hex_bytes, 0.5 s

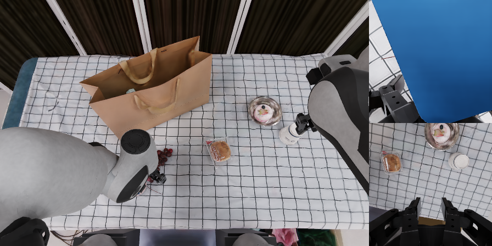R 327 550 210, -2 100 -5, 98 3 21, 34. L -128 836 138, -5 100 -7, -84 0 54, 85. Camera 860, 0 93 37, 100 0 0

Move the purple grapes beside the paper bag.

8008008008008008089887FA7FF7FC809812806254
